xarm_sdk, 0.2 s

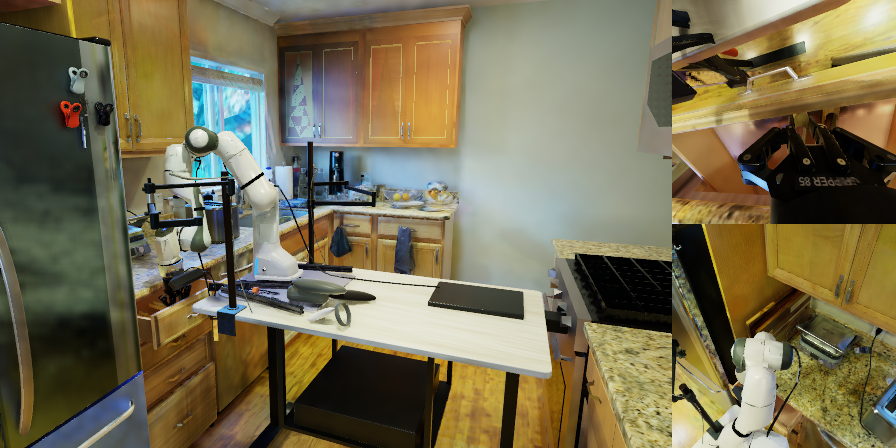R 252 264 -110, 5 -17 -98, 26 95 -15, 25. Camera -934 1558 578, 36 -91 -20, -93 -37 0
arm.set_servo_cartesian([251.8, 263.5, -110.0, -171.3, 5.3, 165.5])
arm.set_gripper_position(249)

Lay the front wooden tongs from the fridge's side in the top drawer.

arm.set_servo_cartesian([262.5, 251.1, -132.6, -166.9, 5.9, 171.9])
arm.set_gripper_position(1)
